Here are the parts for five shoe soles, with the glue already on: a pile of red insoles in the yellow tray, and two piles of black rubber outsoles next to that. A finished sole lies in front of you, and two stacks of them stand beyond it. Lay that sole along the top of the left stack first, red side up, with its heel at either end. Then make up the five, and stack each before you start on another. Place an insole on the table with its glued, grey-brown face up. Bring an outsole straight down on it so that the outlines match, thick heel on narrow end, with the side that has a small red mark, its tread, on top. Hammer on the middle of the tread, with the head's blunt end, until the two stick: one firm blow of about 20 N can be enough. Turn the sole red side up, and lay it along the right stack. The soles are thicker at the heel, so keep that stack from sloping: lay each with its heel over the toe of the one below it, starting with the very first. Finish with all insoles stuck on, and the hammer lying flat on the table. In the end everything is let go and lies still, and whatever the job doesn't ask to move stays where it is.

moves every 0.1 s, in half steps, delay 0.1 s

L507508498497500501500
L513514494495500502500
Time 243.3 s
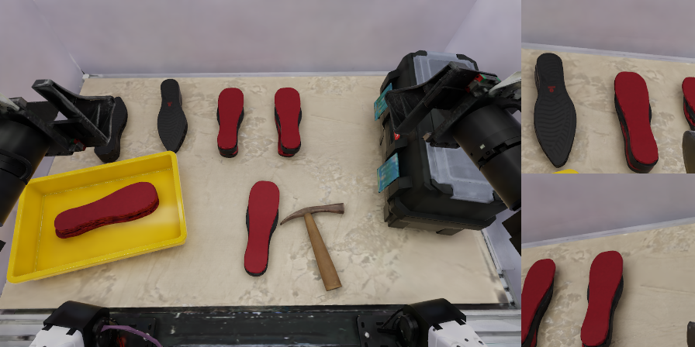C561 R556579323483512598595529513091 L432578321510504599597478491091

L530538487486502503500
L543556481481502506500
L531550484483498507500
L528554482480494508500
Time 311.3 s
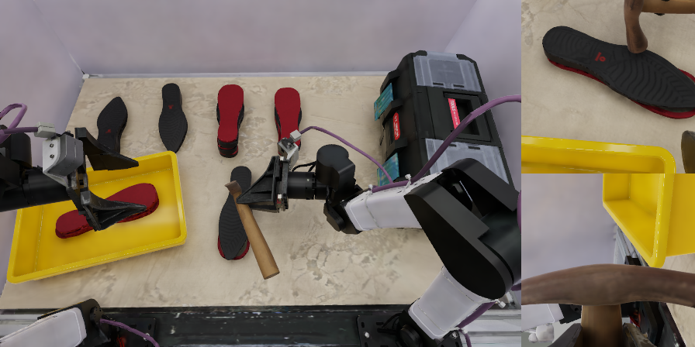C561 R487641307402515511516599506022 L444617306591525532533501406089

R526576475509500505490
R526568475507500505490
R509512488
R492464505488504491490
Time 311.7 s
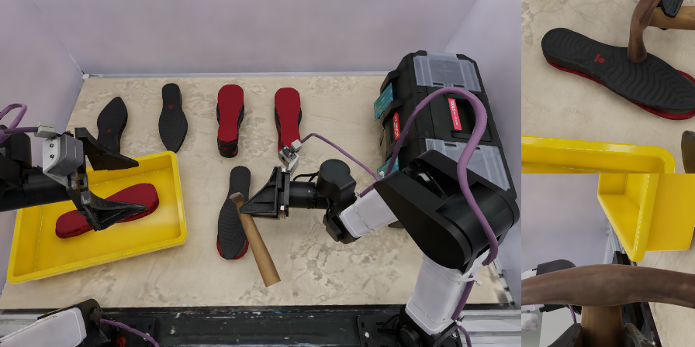C561 R488644304401507509508598517022 L444617306591525532533501406089

R490416509485506488490
R495372509488504491490
R474392520495502496490
R454440532493500495490
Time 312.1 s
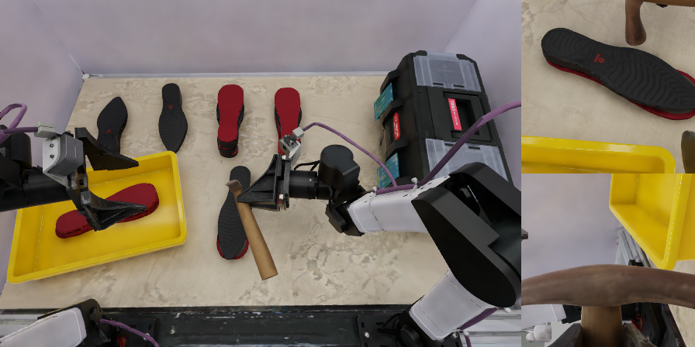C561 R487627307401508513510598515022 L444617306591525532533501406089

R458532527488500493490
R476598515481500489490
R496626501483502489490
R504594495493502495490
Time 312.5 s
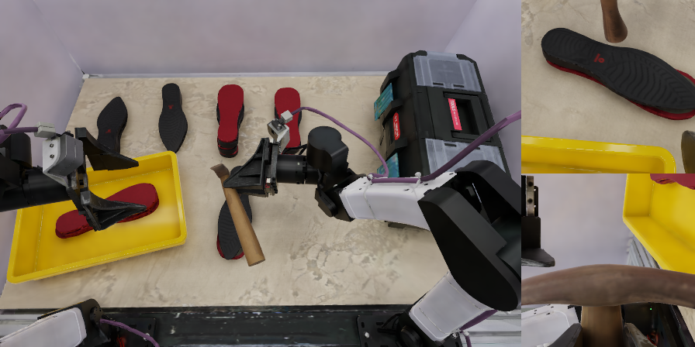C561 R481634312402514511515599509022 L444617306591525532533501406089

R514574484
R520562480508500507490
R526570475510500508490
R525564477507498505490
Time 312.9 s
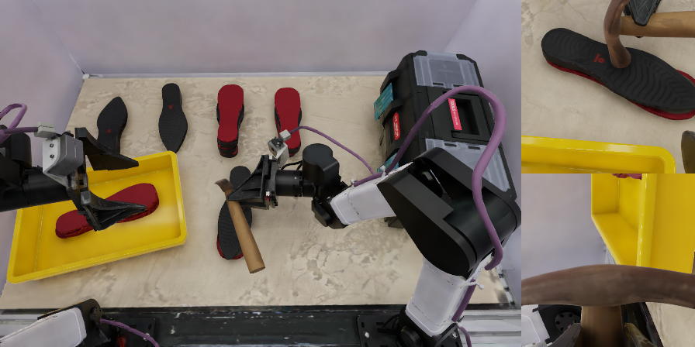C561 R482643310401512511513599511022 L444617306591525532533501406089

R508514490
R492464505488502491490
R491418507484504490490
R495372507488506491490
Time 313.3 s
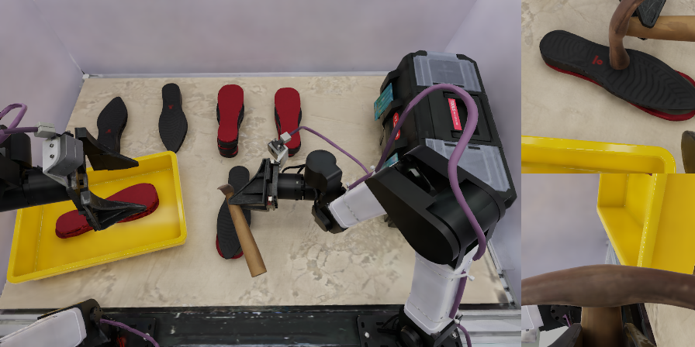C561 R482642311401512511513599511022 L444617306591525532533501406089

R493390472
R491434437
R489490424492498497490
R496560441486500493490
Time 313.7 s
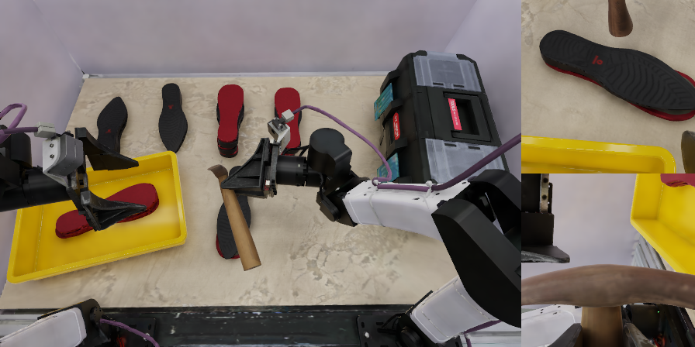C561 R479624305401509512510598517022 L444617306591525532533501406089

R505592470486502493490
R508600495491506497490
R506582502496506501490
R515572493
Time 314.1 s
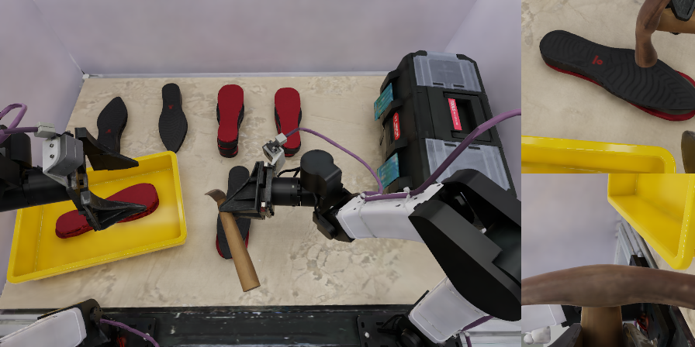C561 R479640302402517511517598508022 L444617306591525532533501406089

R524558485505502508490
R530562481509500512490
R528562480504500506490
R511512493
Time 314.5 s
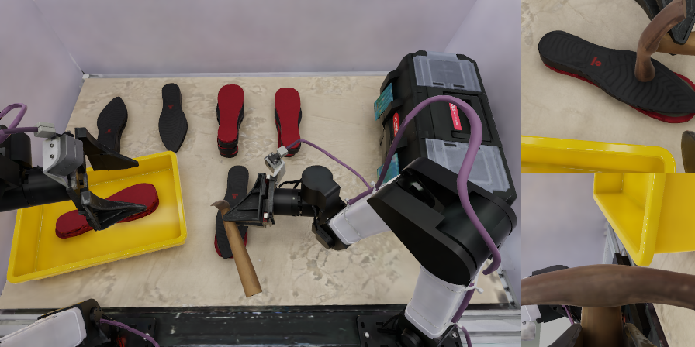C561 R480645300401508509509598516022 L444617306591525532533501406089

R495462509488506491490
R494414511485506488490
R496372511488506491490
R498392506494504498490
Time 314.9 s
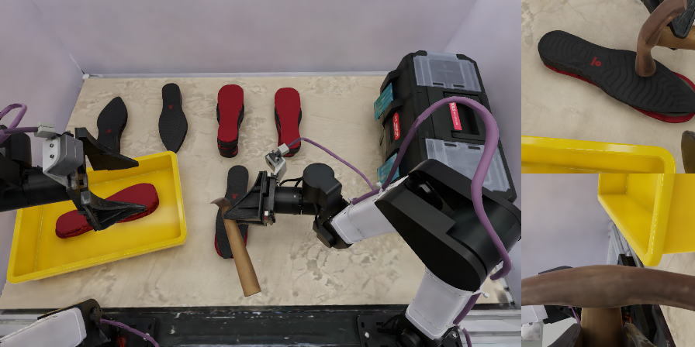C561 R480636301401512511513598512022 L444617306591525532533501406089

R500440500
R503500497489500494490
R504532495484500490490
R501522496489500494490
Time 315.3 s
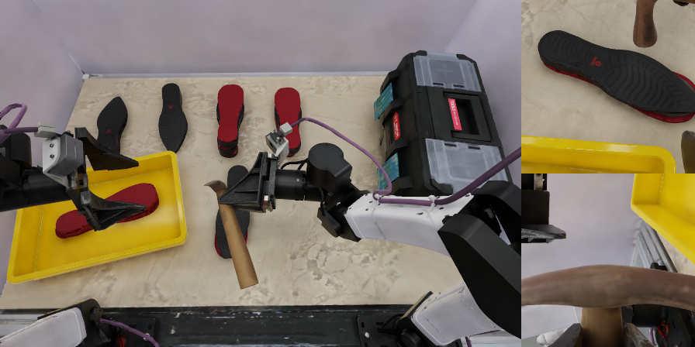C561 R480627302401511512512598513022 L444617306591525532533501406089

R501514496495500496490
R501510498
R501508498
R501506498
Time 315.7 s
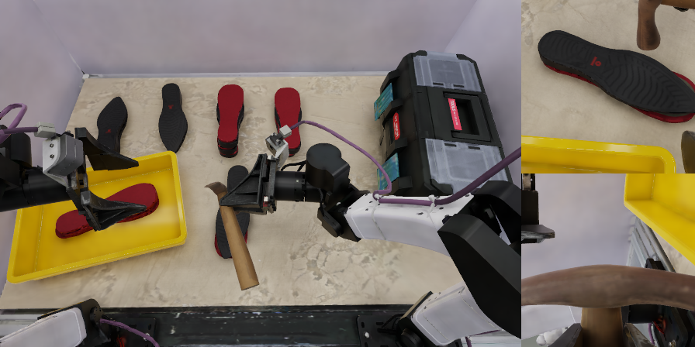C561 R480628302401512512514598511022 L444617306591525532533501406089

R501504498
R501504498
hold
hold
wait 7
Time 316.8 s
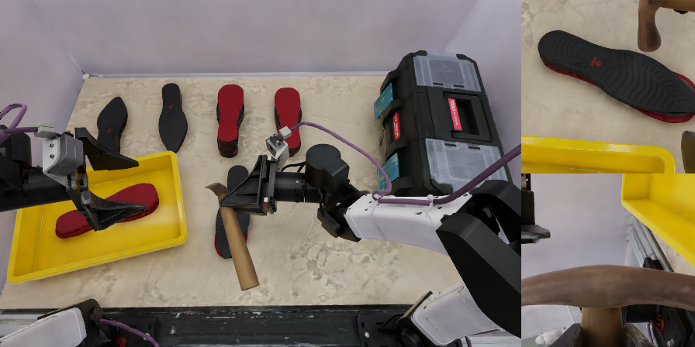C561 R480629302402513512514598510022 L444617306591525532533501406089

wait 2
R504500501501500498490 L503502503499496502500
R508504501502502494490 L506506506497494503500
R518512502505502485490 L519516513492486505500
R530518505506504477490 L525526524487478508500
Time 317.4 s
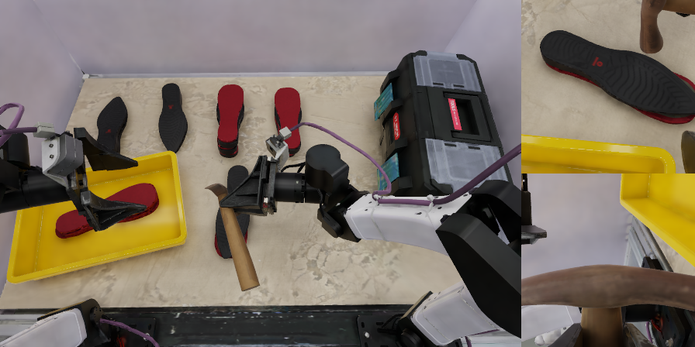C561 R480630301402515512516598510022 L444617306590525534535501406089

R547524506510504465490 L538538537481466510500
R557522508515504459490 L539538557478456513500
R565526513520506452490 L540540572477446515500
R567530516519506447490 L539538582477438515500
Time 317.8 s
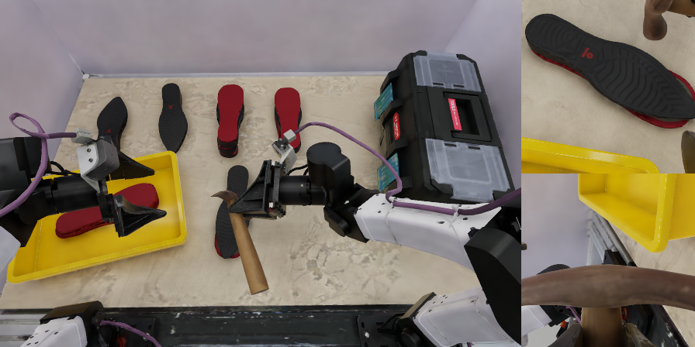C561 R487636301406531515533593513022 L453624307585536539543495410089

R567530516520504445490 L535540585477432515500
R567528516520504445490 L533542584479430516500
R571528515520502445490 L532544584479428516500
R572528511520502445490 L530546583479428516500
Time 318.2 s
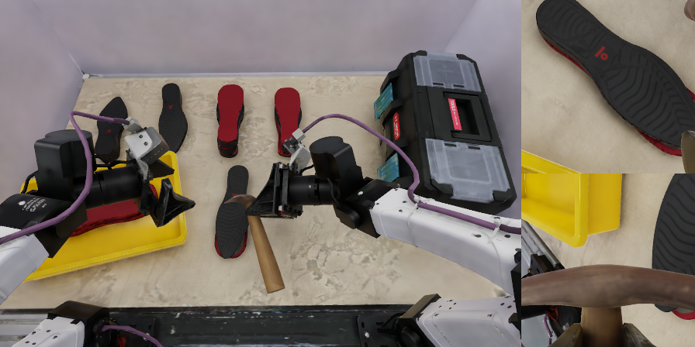C561 R495643303418553521557580519022 L462632313570551549562489423089

R574524512520502445490 L532538584484428515500
R574522512520502445490 L534524589490428516500
R574518514520504445490 L540512591495430513500
R573516516520504445490 L541510587495430513500
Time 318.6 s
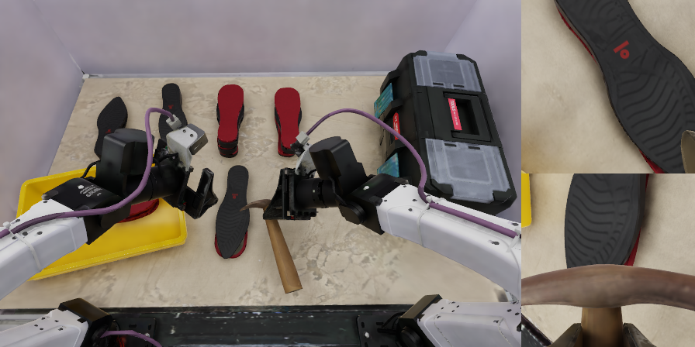C561 R505650304435571527576561523022 L469642318549567555581489442089

R576516514520504445490 L542514585494432511500
R574514512520502445490 L542518579493432512500
R572514511518502445490 L541526570489434513500
R572514511518502445490 L539530563488436515500
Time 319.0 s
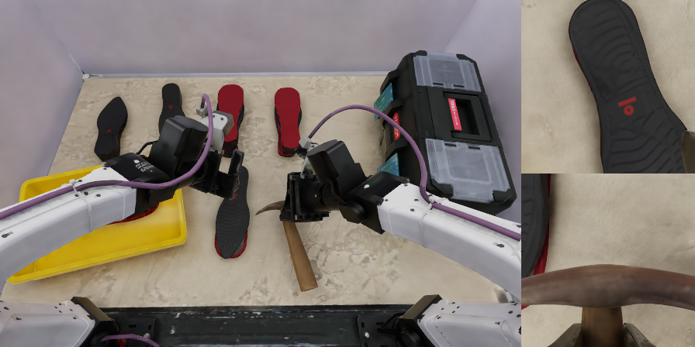C561 R514656305455583534589538524022 L477647328529575559593493464089

R571514515518502445490 L533528555488440515500
R571516515518502445490 L526526546491446514500
R567524514516504450490 L514520533496456511500
R562530510512504455490 L505514523498466510500
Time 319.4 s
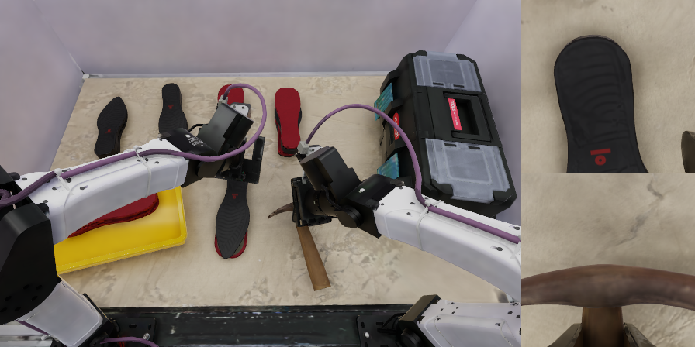C561 R521659307473587542595517526022 L484652334511582557599497485089

R552528504507504464490 L496506516504476508500
R543532498502502471490 L498500516507482505500
R537534496500500477490 L498496516508486503500
R531534496500500481490 L502496518509490503500
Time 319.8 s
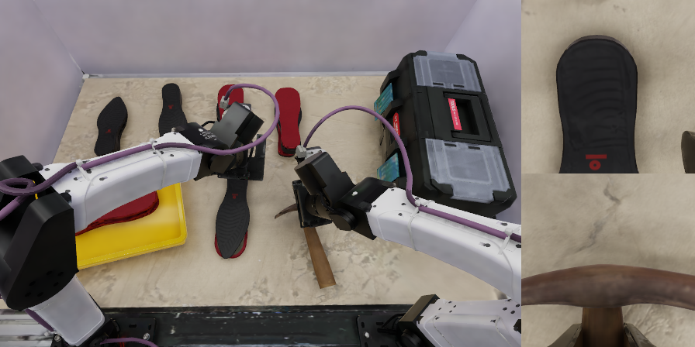C561 R525662308482588544597507525022 L483653333505583555600499492089

R529528498500500483490 L504494518510492502500
R527524497499500485490 L505494521510492502500
R524522498501500485490 L506496519510492502500
R524524498500500487490 L505496517508494501500
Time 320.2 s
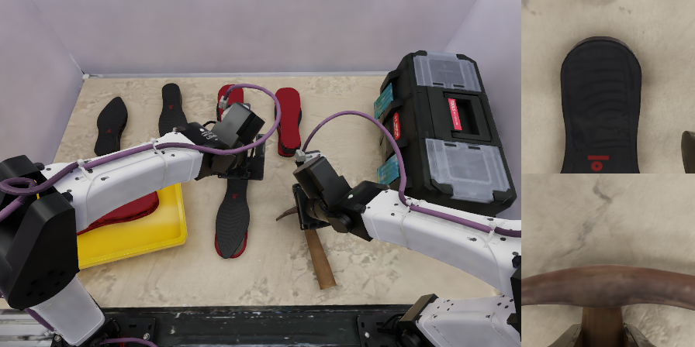C561 R525665308483588545597506524022 L483653334503582556600500494089

R525524494499500485490 L504496512506498500500
R525522494499498485490 L502496507
R525518494499500485490 L502496505
R525516494498500487490
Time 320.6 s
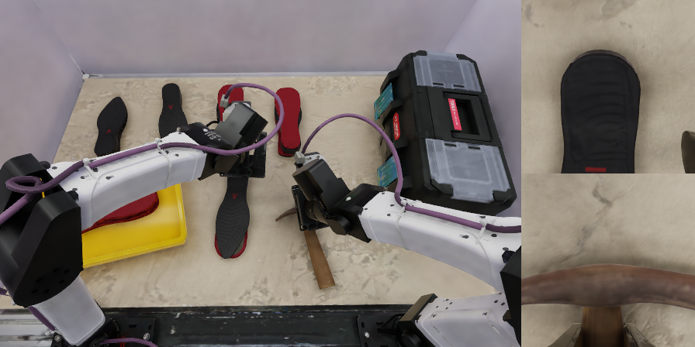C561 R525667308483588545597506525022 L484653336502581559600501496089

R525514494497500484490
R525512494497500486490
R525512494497500486490
R525510494498500487490
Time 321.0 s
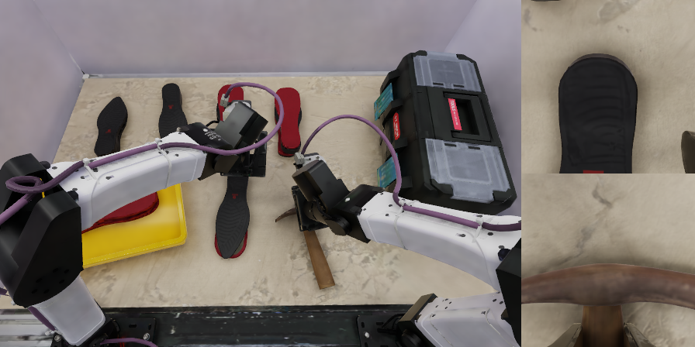C561 R525668308483588545597506525022 L484652336502581559600501496089

R525510494498500487490
R524508494498500487490
R520508492497500490490
R516506491496500492490
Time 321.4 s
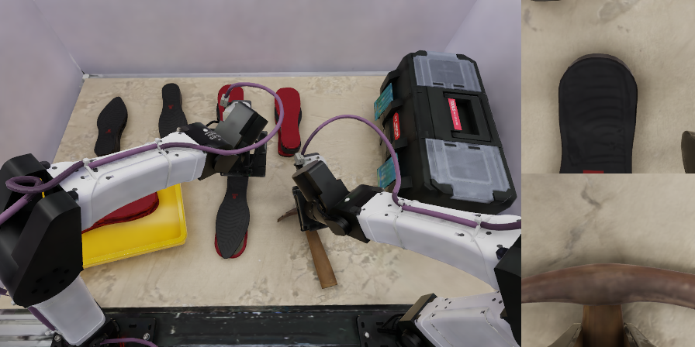C561 R527669308487588546597501525022 L484652336502581559600501496089

R509504493
R504502495
hold
hold
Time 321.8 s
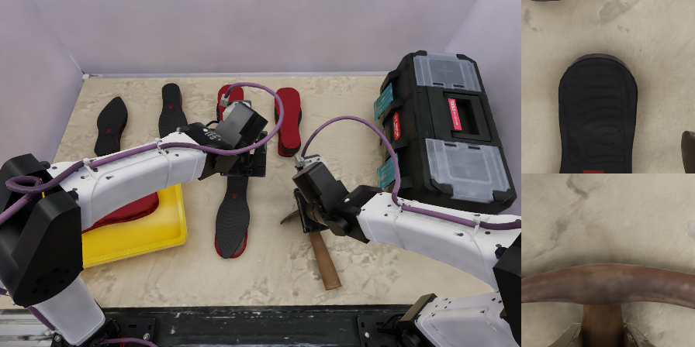C561 R528669307489589545597500525022 L484652336502581559600501496089

R501500498497500501540
R501500498497500501540
R499500497497500501539
R497500497497500501505
R497500497
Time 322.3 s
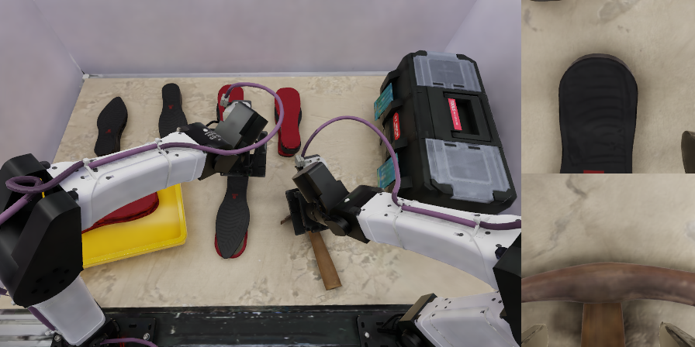C561 R528669307489589545597499525062 L484652336502581559600501495089

hold
hold
R497500497
R496494499499500502528 L498508499
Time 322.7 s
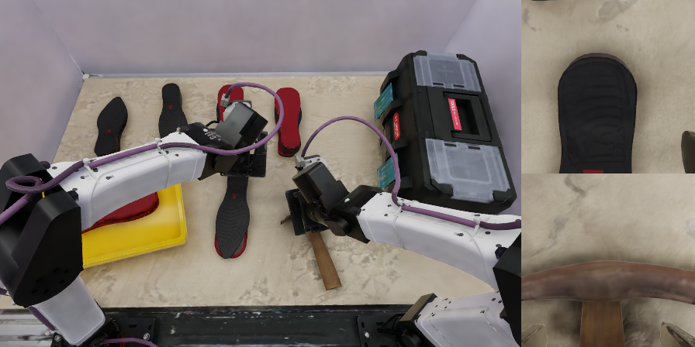C561 R528669307489589545597499525062 L484653336502581559600501495089

R496490499499500502528 L500514500
R496476501499500502520 L500534500
R495464502 L500554500
R494444504 L498574499499502502500
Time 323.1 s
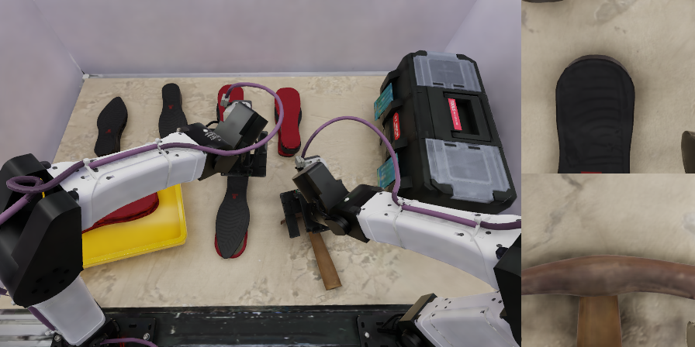C561 R529668307490590543597498525090 L484654336503580560600500495089

R495432502 L502584501
R497426503504498508500 L503572503
R497424503502498511500 L505556504
R497424508503496520500 L504534506
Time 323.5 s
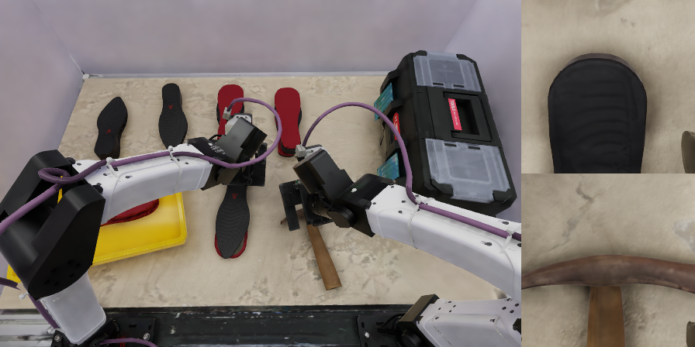C561 R527658308487588546597501525090 L484663335502581558600501494089

R497422514507496528500 L502522505
R492418523510492538500 L501520503
R485414529514490543500 L498522499
R477410534517486548500 L497522497
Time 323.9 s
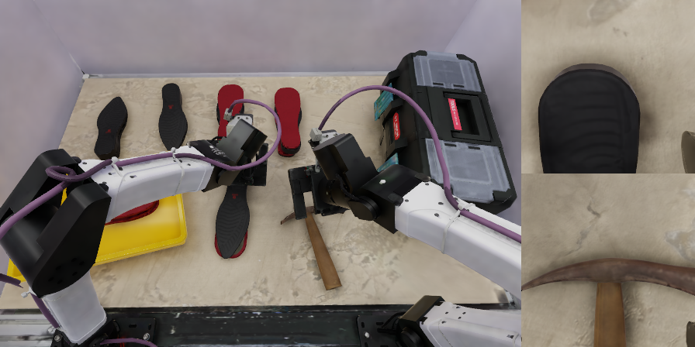C561 R529647311475583549596514524090 L485663337504580560600500494089

R471406539519484554500 L495522496
R465400543524484558500 L496520494
R462394546526482558500 L496514494
R463412538524484545500 L499506497
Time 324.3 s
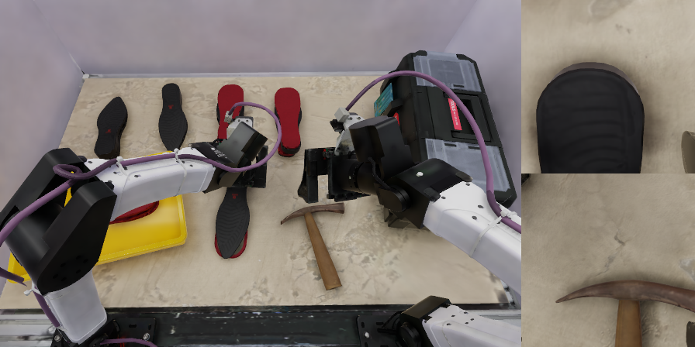C561 R528636317456572554590535526090 L484666336503581559600501494089

R464414534523484542500
R466420530522486540500
R472420530522488540500
R477426530522490533500
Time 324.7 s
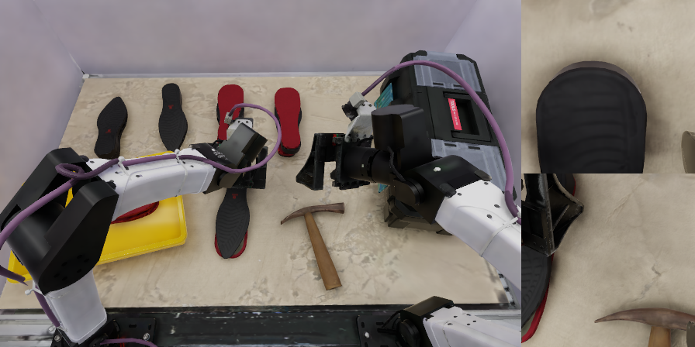C561 R527630320446563555584545531090 L484666336503581559600501494089

R476428525521490531500
R475434521520490528500
R479436522518492526500
R480438520517494523500
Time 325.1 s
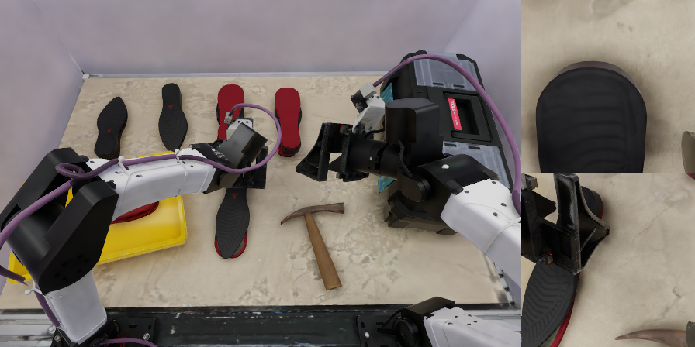C561 R525626322439556556578552534090 L484666336503581559600501494089

R482440519517494523500
R484448515517494519500
R486448516517494519500
R486450516515494518500
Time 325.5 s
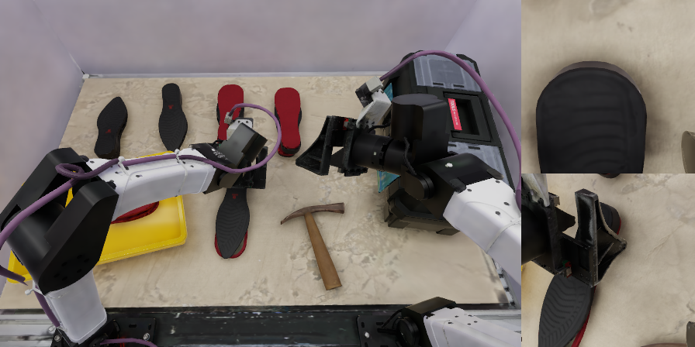C561 R524623323435551557575555536090 L484666336503581559600501494089

R488454515514496516500
R489458513514496514500
R490462511513496511500
R490464509513496511500
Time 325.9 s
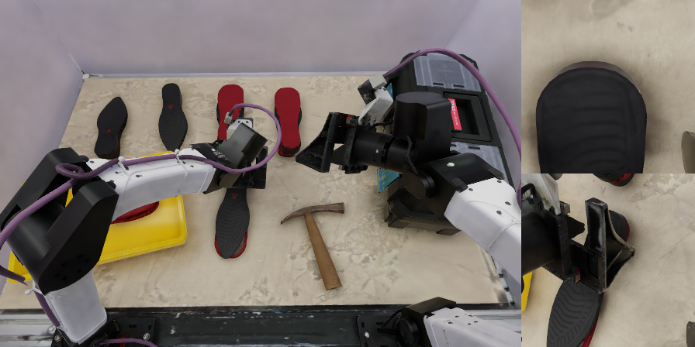C561 R524621324434548557573557537090 L484666336503581559600501494089

R490466509511496510500
R490466509512496509500
R493470508510496508500
R494476506509498505500
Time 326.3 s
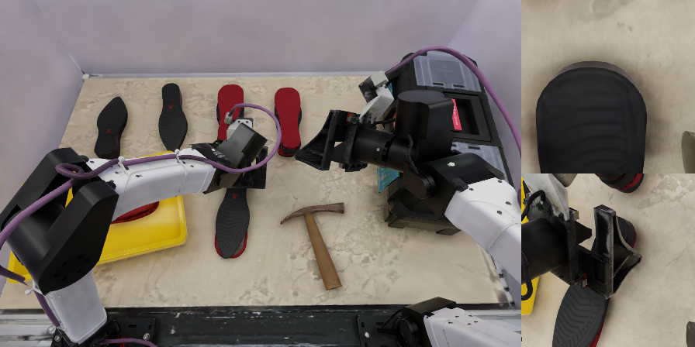C561 R523619325432545558571558539090 L484666336503581559600501494089

R497484503505498504500
R498494499
hold
hold
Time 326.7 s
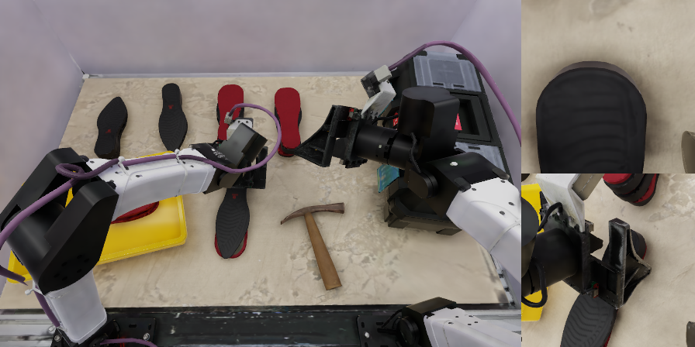C561 R523617325430542558570558542090 L484666336503581559600501494089

R502504501
R502504501
R502504501
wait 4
R501504498
R501504498 L500498500500502500460
R501504498 L500500500500502500460
R501504498 L500500500500502500460
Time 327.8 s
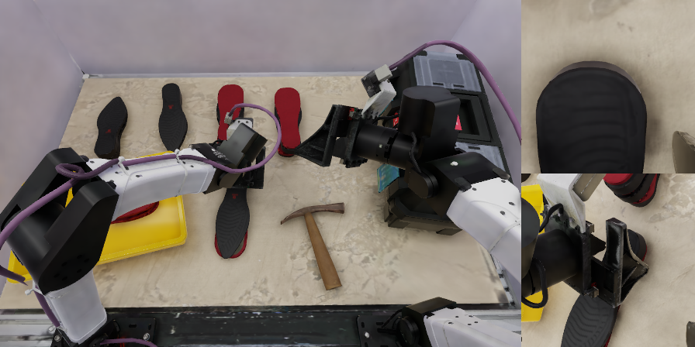C561 R523616325430542558570558542090 L484666336503581559600501494053

R501504498 L502498501501502498460
R501504498 L502498501501502498460
R501504498 L502498501501502498460
L502494501
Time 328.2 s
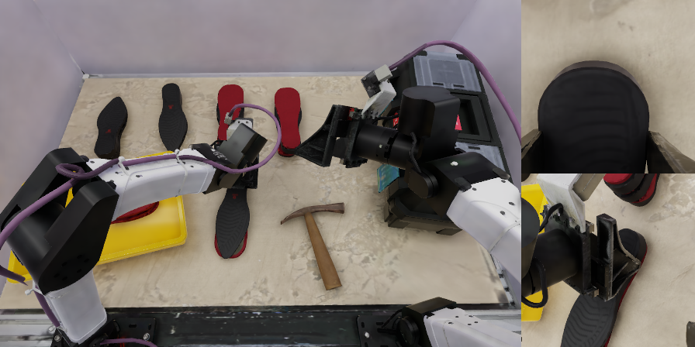C561 R523617325430542558570559541090 L484666336503581559600501494051

L503492499
L503480499
L503470499
L503454499
L503438499499500496490
L506426500500498487490
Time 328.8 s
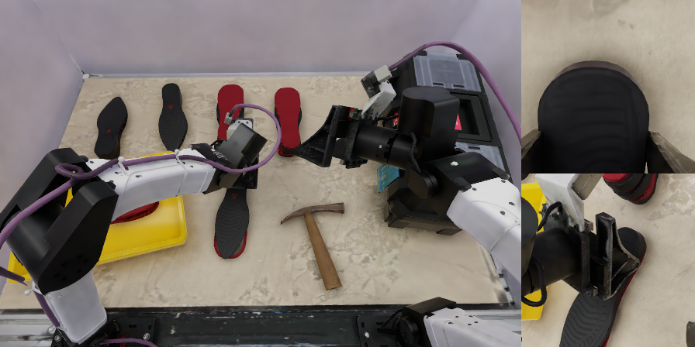C561 R523617325430543558570559541090 L483666335502582558600502493051

L512416507502496477490
L521410512503494461490
L524412515503490450490
R499502502499502502500 L526418516502486441490
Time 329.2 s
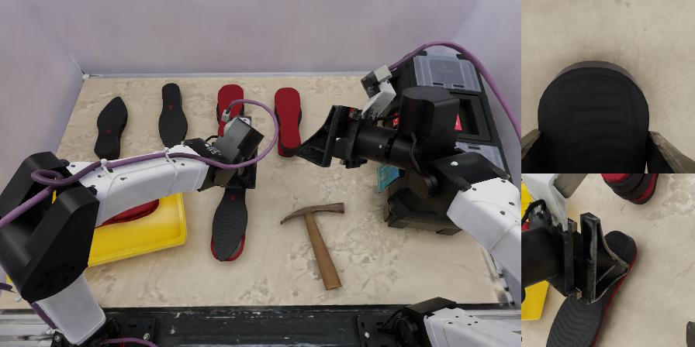C561 R523617325430543558570559541090 L484660334509583555600493493051

R497504501499504504500 L528430510500486436490
R495508502494508511500 L532438505498488434490
R493512502489512517500 L536438507499488432490
R490520503484518526500 L541430510502486429490
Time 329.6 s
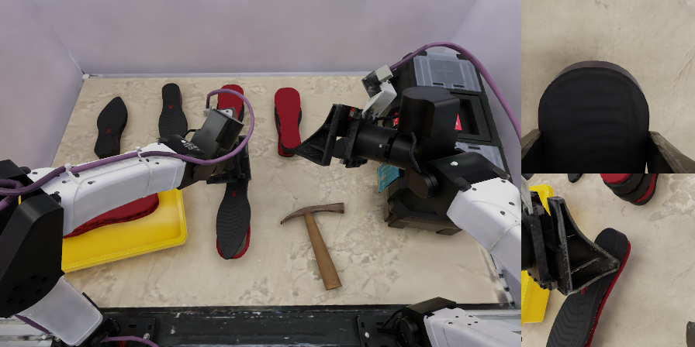C561 R523617325431542559569561538090 L484657332524581553596471500051

R487526502480522533500 L543422516503486427490
R484524503477526541500 L545416516504486425490
R481518506478526543500 L544414518504488423490
R478512507479524546500 L543412517504488423490
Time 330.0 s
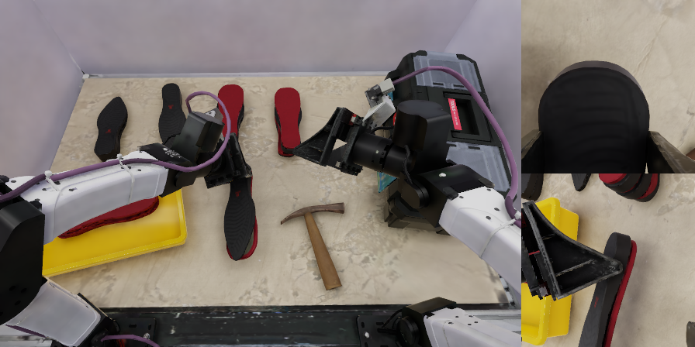C561 R522622325432540562563575521090 L486654332541574553585448509051

R476508506479524548500 L543410516504488423490
R476512508478522549500 L544404518504490423490
R476516506476522549500 L544400518507490422490
R476518506476522549500 L542396519507490422490
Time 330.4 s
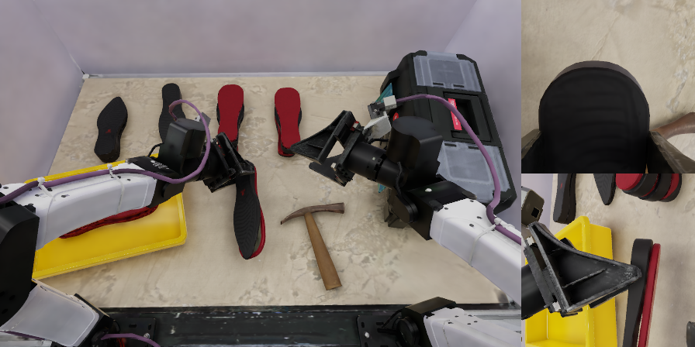C561 R519625326431533565547588505090 L489651331555564554567428517051

R477514505478520549500 L539394516507490422490
R478512507480520550500 L538390518507490422490
R481512506479520552500 L536388517508490420490
R477508505480518548500 L534388517509490421490
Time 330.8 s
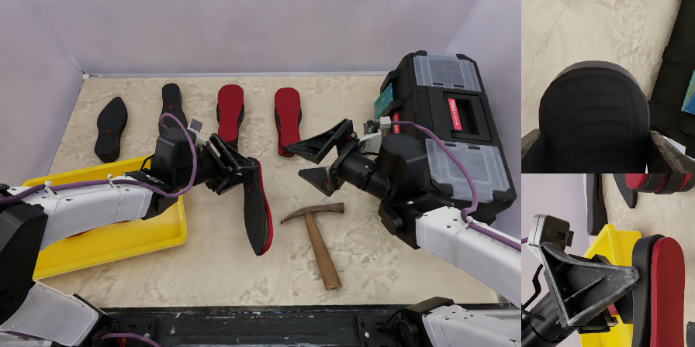C561 R517629326432528568527596488090 L492647331566548557544413523051

R473502503483516547500 L531394515507490422490
R464494500490512539500 L526406516506492430490
R460494500492510533500 L522416514504494436490
R456492497498508523500 L519424511506498449490
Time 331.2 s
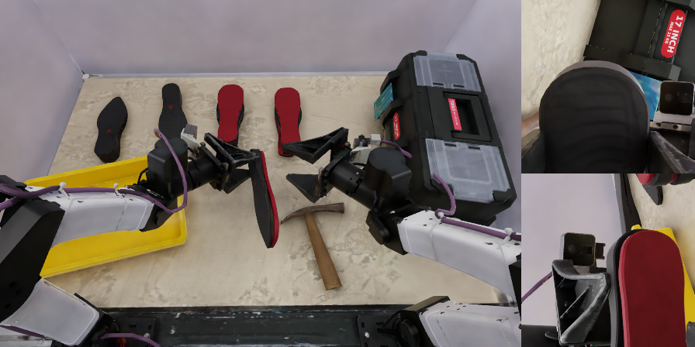C561 R511631327432522569509597478090 L495641332573530562518405526051

R459492496501506515500 L516430508509500458490
R465494496503506510500 L515436505510502467490
R477494500502506505500 L511446504509502474490
R482494502503506503500 L509456503507502479490
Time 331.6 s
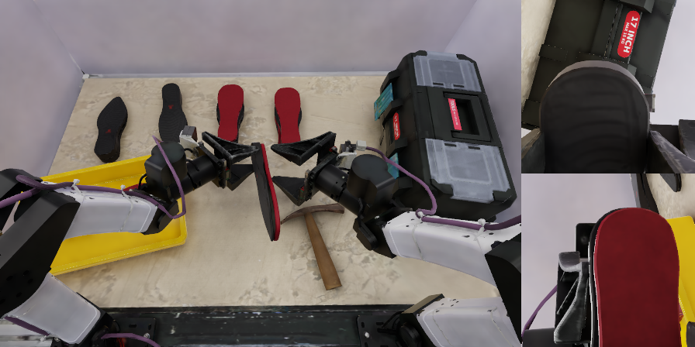C561 R505631325431520570504597476090 L495636333574521564506403525051

R483492505503504503500 L509462503506502483490
R480492503505504504500 L509466503505504485490
R475492504505502504500 L508470503504502489490
R480490503505502504500 L506476502505502491490
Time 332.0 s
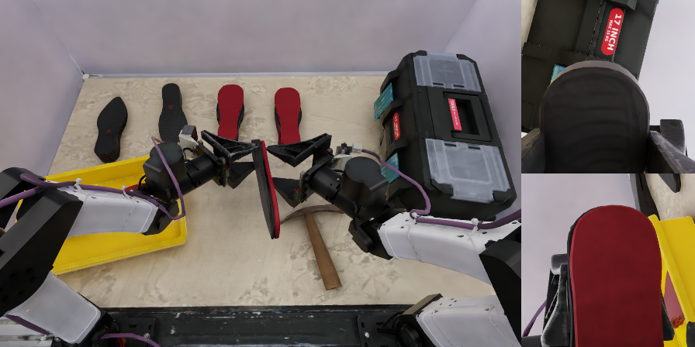C561 R503632325432521571504597475090 L496634333575517564501403524051

R482486504507502505500 L505480504504502495490
R483482505507502505500 L503484503
R485484505507502505500 L502490505
R488486504505500504500 L502492505
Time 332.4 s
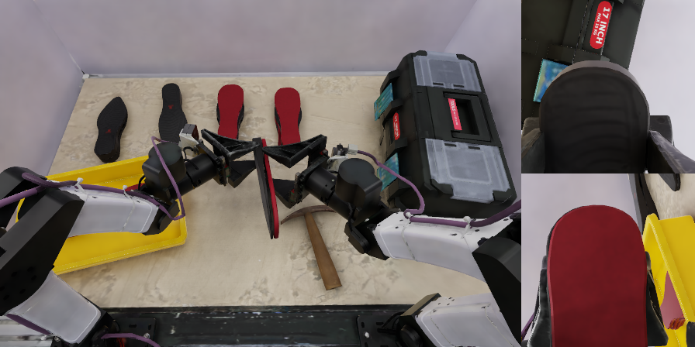C561 R501632325432520571504597475090 L496633333576514563499403523051

R492488504505502504500 L502494505
R492488504505500504500 L501498504
R494488504506500502500
R493488502506500502500
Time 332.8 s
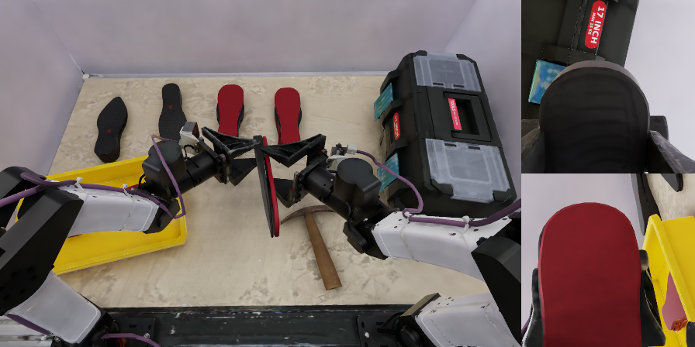C561 R501632326433520571503597476090 L497631334576513563498403522051

R493488502
R496492501 L500504500
R497496501 L500504500
L500504500
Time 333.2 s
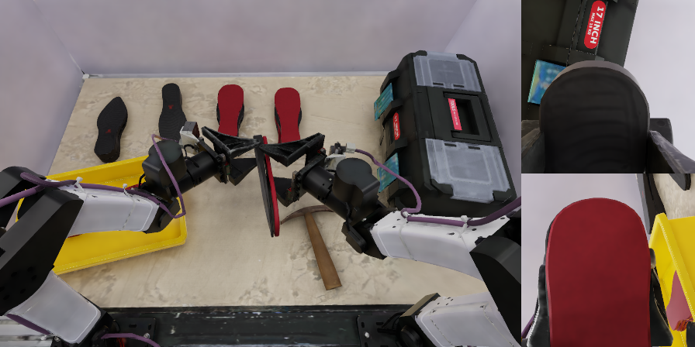C561 R500630326432518571502597477090 L497631334576513563498403522051

hold
hold
hold
hold
